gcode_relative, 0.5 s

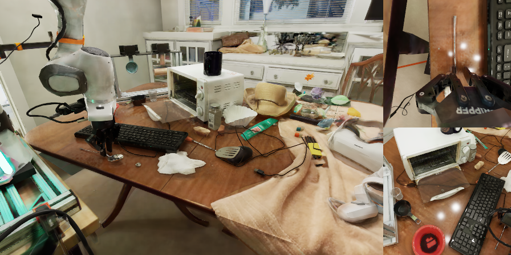R 262 -13 17, -5 17 -98, 96 27 0, 26. Camera 11 -654 417, 66 60 -46, 66 -75 -3

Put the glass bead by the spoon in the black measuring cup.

G91 G1 X8.7 Y-33.2 Z56.0 A-1.8 B-3.4 C18.6 S25.5
